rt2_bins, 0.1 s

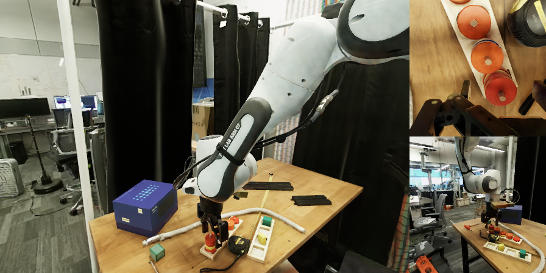R 522 74 48, 0 0 -100, -97 24 0, 71. Camera 138 468 534, 69 -68 -25, -70 -71 -3

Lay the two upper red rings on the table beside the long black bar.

0 128 128 128 128 128 128 23
